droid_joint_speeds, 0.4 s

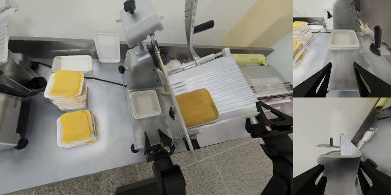R joints -22 11 -7 -115 -63 -42 29, 526 -305 312, 100 -2 -1, -2 -46 -89, 62. L joints 31 -5 -60 88 11 61 -42, 528 16 131, 93 4 -37, 4 -100 0, 57. Camera 470 137 580, 44 -25 -86, -20 -96 18

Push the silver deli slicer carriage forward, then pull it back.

[-0.06, -0.01, 0.03, 0.09, 0.00, 0.01, -0.02, 0.45, 0.00, 0.00, 0.00, 0.00, 0.00, 0.00, 0.00, 0.43]
